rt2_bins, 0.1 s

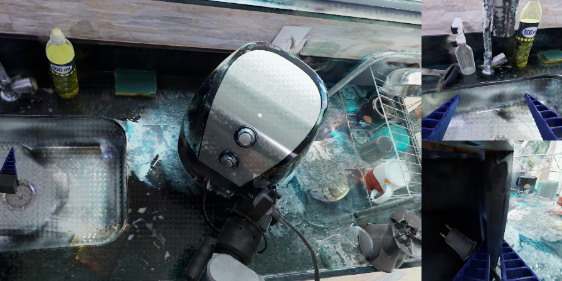R 369 -414 63, 79 -60 -9, -60 -80 1, 15. L 438 214 103, 95 -15 -28, -16 -99 1, 103. Camera 146 -19 866, 36 -28 -89, -11 -96 26

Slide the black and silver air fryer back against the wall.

0 133 128 128 128 129 133 254 128 128 128 128 128 128 0
